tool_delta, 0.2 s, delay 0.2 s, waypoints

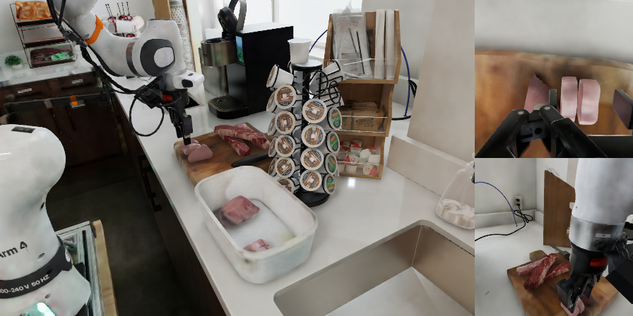R -202 426 884, 0 100 -1, -49 1 87, 60. Camera 512, -4 50 87, 100 8 0

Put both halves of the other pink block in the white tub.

R499505522499501501501
